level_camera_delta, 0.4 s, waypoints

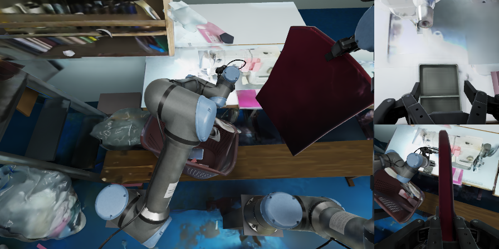R 423 402 452, -18 92 34, 94 6 33, 16. L 192 941 749, -2 92 40, 100 1 3, 76. Camera 978, 0 87 49, 100 0 0

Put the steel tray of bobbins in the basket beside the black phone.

R500500500500500500484 L498506501
